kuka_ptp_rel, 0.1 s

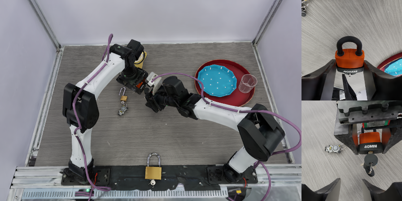R joints 45 91 55 5 -11 -8, 297 30 127, 46 73 -51, 85 -53 1, 41. L joints -28 118 108 -70 0 -85, 368 71 129, 16 -9 -98, 82 -55 18, 48. Camera -173 7 954, 49 2 -87, -1 -100 -3

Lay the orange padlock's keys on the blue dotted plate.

R: GRIP(41.4)
L: PTP_REL {A1 0.03, A2 0.17, A3 0.04, A4 -0.35, A5 0.04, A6 -0.04}
L: GRIP(3.2)
